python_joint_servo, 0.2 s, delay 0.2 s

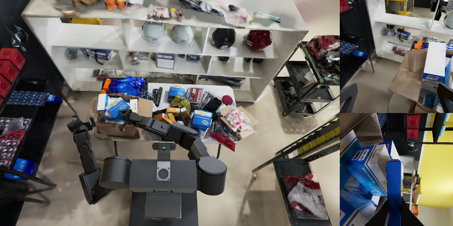R joints -48 -10 72 -70 46 16 11, 451 303 350, 49 85 -19, 10 16 98, 9. L joints -5 -27 36 115 30 0 -52, 370 508 403, 89 32 -33, 34 -94 1, 99. Camera -174 -9 1439, 50 -1 -87, 2 -100 2
right.servo_j([-0.830, -0.166, 1.251, -1.230, 0.798, 0.283, 0.187])
right.gripper.move(0.009)
left.servo_j([-0.091, -0.469, 0.620, 2.006, 0.525, 0.008, -0.909])
left.gripper.move(0.099)

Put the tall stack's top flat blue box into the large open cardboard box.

right.servo_j([-0.830, -0.182, 1.254, -1.221, 0.798, 0.289, 0.191])
right.gripper.move(0.000)
